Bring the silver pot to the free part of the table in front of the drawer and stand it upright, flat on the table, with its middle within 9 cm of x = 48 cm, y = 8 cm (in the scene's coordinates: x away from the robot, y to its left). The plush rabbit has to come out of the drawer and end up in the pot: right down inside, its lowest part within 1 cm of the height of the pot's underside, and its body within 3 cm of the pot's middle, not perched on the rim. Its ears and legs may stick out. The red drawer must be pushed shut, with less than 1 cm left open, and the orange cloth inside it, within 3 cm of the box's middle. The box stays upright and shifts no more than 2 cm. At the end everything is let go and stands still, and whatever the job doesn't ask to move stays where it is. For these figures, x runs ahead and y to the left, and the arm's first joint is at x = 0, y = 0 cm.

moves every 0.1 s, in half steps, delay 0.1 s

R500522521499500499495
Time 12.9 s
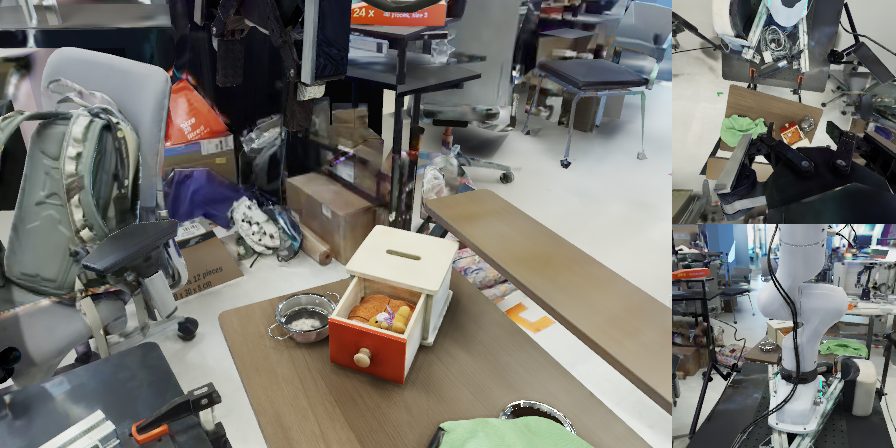C530 R483537354485599505435487575084e392462287

R498544541500500497495
R499564561
R497554554
R497556557500502497495
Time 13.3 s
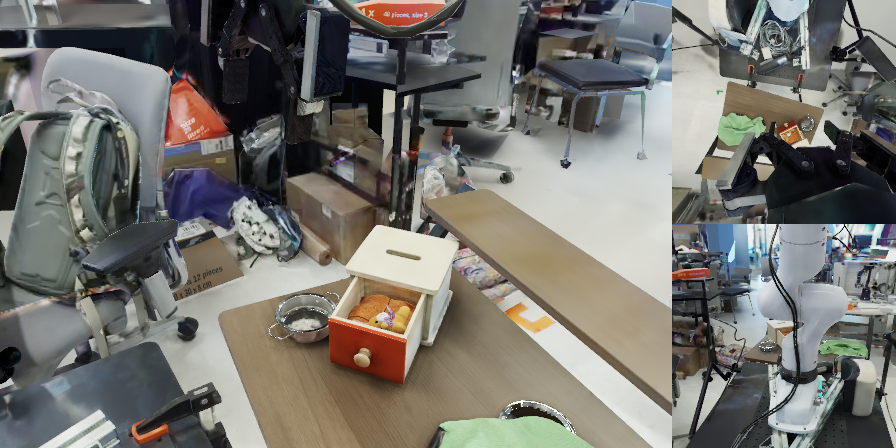C530 R483542359486599504434488574079e394461289

R497556560500504497495
R496564570501504496500
R495550555
R494552557
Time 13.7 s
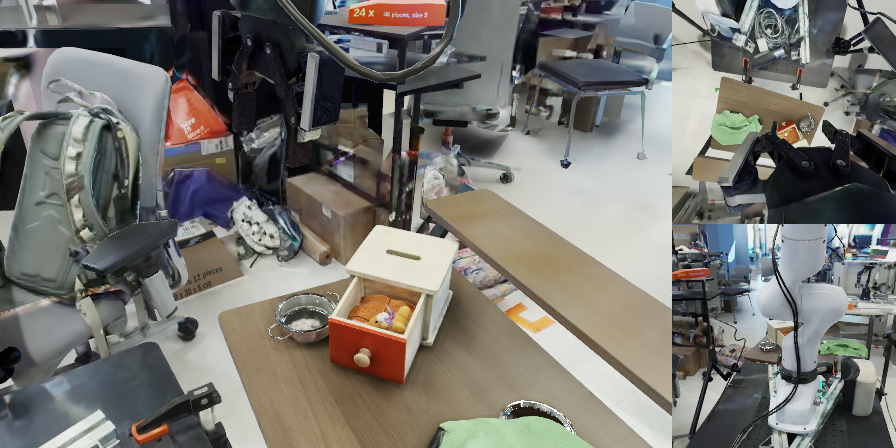C530 R483550367488599503433490573074e398461292

R497556560501504496500
R497564568501504496500
R495550553
R495554555500504497491
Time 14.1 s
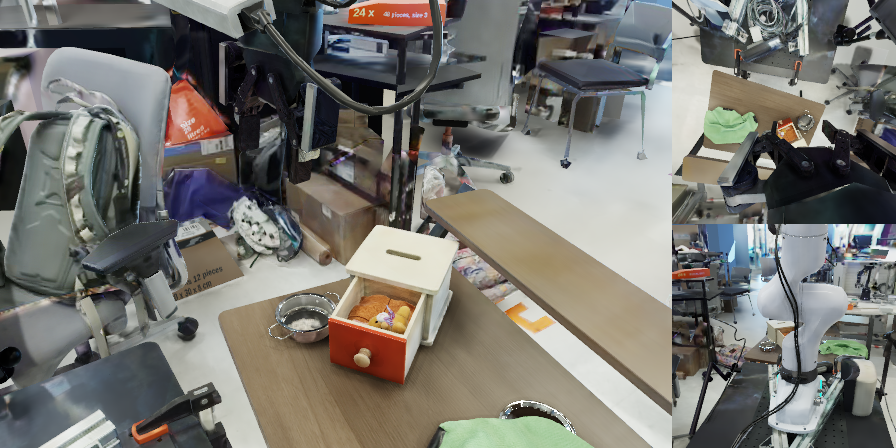C530 R483558375490599502433491573074e402461297

R498556558501504496491
R499564567501504496494
R498550552
R497554554500504497495
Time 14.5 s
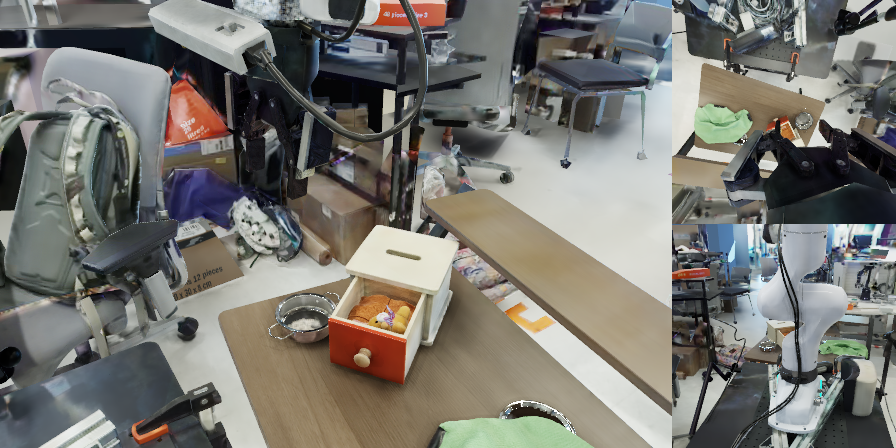C530 R482567383491600503432492573065e406461301

R501556558498504496495
R502562566500502494495
R502546554
R507550558497502494495
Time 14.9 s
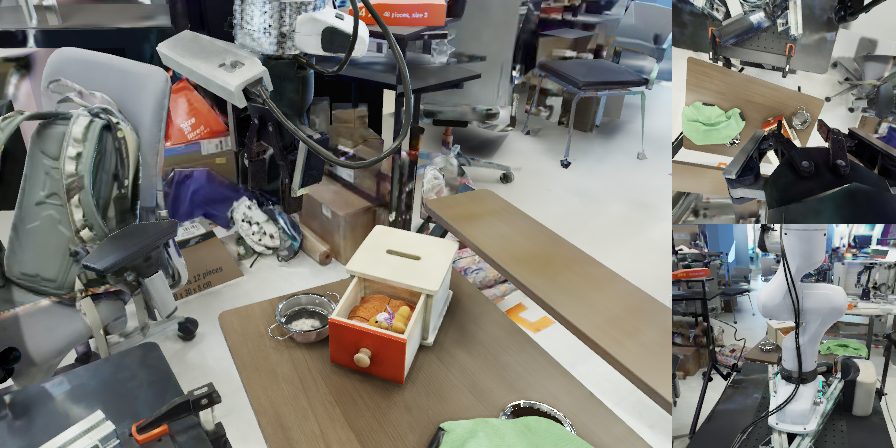C530 R480575390492600503433492573060e411462307

R511552562497502494495
R512560570498502493500
R510546558497502494500
R510550560497502494496
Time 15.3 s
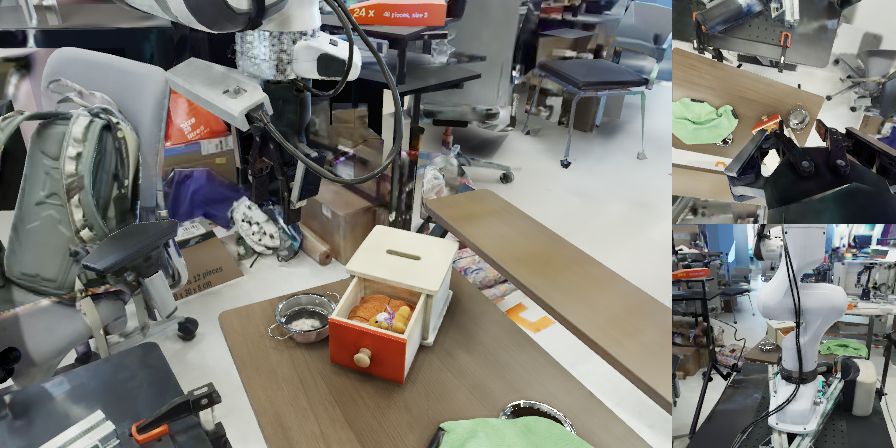C530 R480583398493600502432494573055e417464313

R511554565498502493500
R510560572498502493500
R510548558
R509552562498502496495
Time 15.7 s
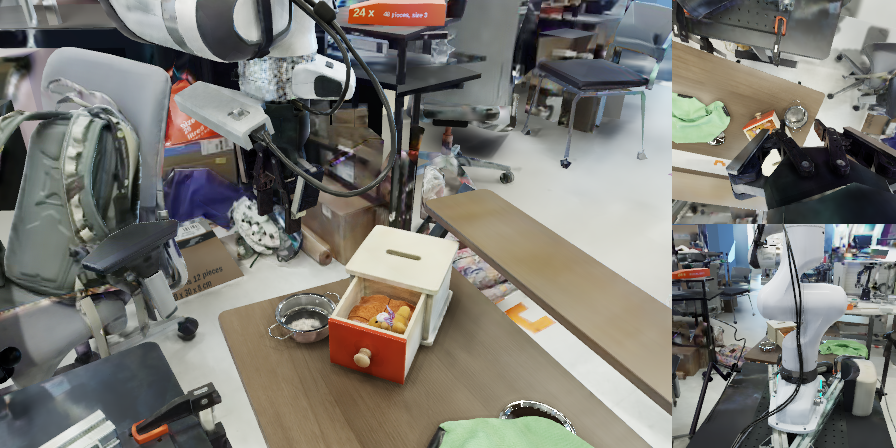C530 R480591405495600502432495573050e422467319

R511556565498502493495
R510564572498502493500
R508550559500502494500
R508556559498502496495
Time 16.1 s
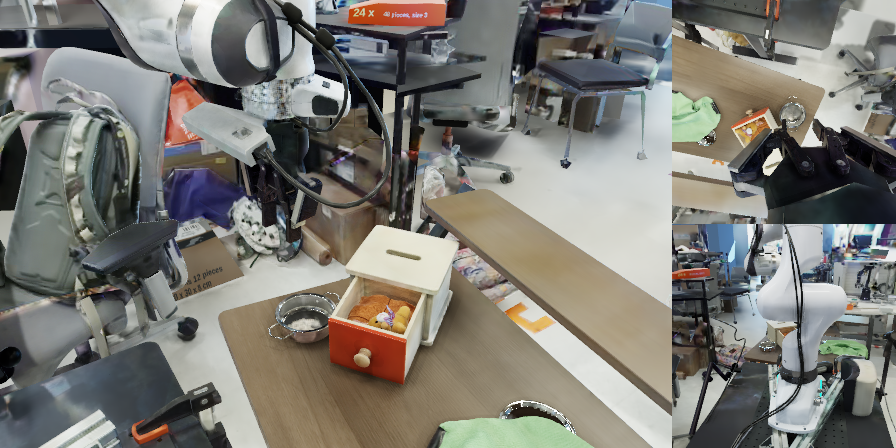C530 R479599413497600501432497573045e427471326

R511562556498502493495
R511572562498502493500
R511558550498502493500
R512566546
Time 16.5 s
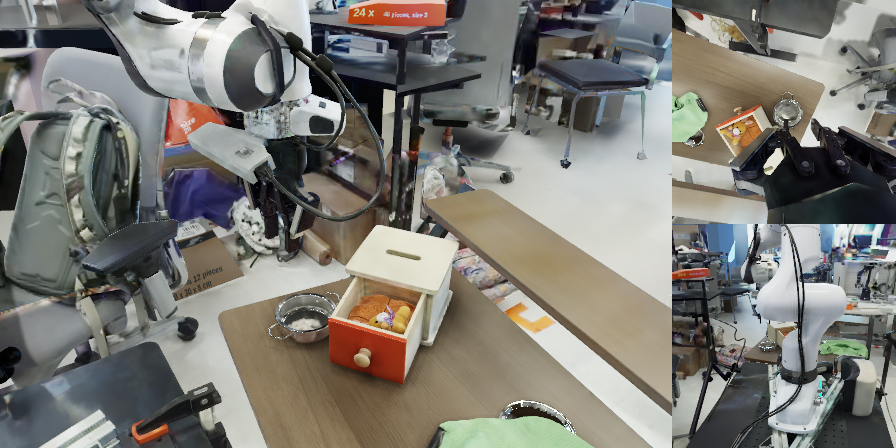C530 R479608420498600500431498573040e432477333

R515572543
R516576542
R516564536
R516560530
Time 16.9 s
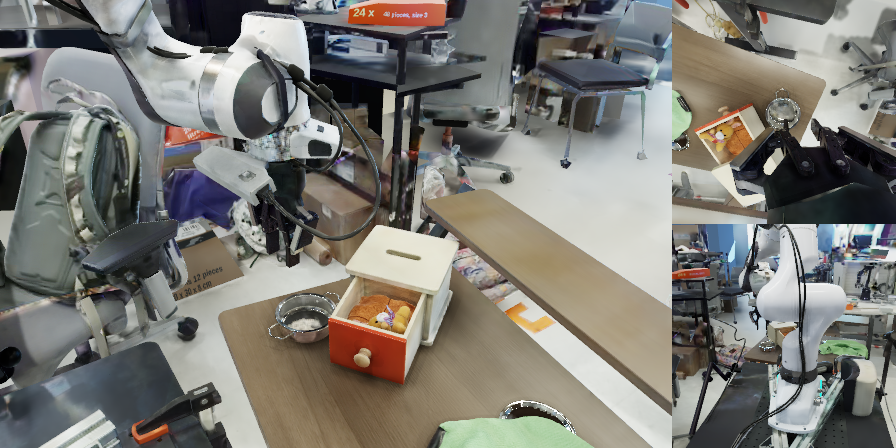C530 R478618425498600500431499573040e435483340

R517550526
R517544523
R515538519
R515534516
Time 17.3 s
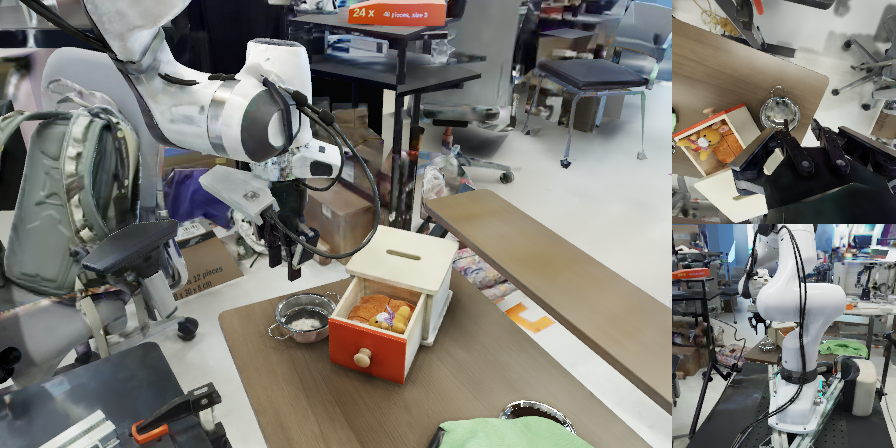C530 R478626427498600500432499573040e438488344

R513528515
R513524515
R515520513
R513520512
